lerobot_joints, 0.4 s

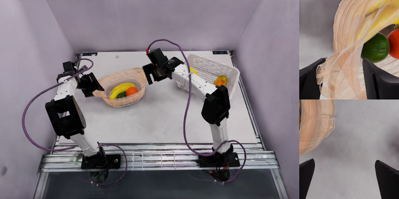R joints 39 119 113 -48 11 11, 416 5 171, 57 22 -79, 41 -91 4, 82. L joints 19 100 76 -45 28 -10, 371 340 119, 45 -34 -82, 27 -83 49, 51. Camera -180 34 949, 51 1 -86, -1 -100 -2
{"right_j1.pos": 39.0, "right_j2.pos": 119.2, "right_j3.pos": 113.4, "right_j4.pos": -47.6, "right_j5.pos": 10.6, "right_j6.pos": 11.3, "right_grip.pos": 98, "left_j1.pos": 18.7, "left_j2.pos": 99.5, "left_j3.pos": 76.0, "left_j4.pos": -44.6, "left_j5.pos": 27.6, "left_j6.pos": -10.0, "left_grip.pos": 61}

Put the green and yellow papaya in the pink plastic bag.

{"right_j1.pos": 32.6, "right_j2.pos": 115.8, "right_j3.pos": 110.7, "right_j4.pos": -51.1, "right_j5.pos": 19.1, "right_j6.pos": 18.2, "right_grip.pos": 98, "left_j1.pos": 18.1, "left_j2.pos": 99.4, "left_j3.pos": 75.7, "left_j4.pos": -45.6, "left_j5.pos": 28.8, "left_j6.pos": -9.1, "left_grip.pos": 14}
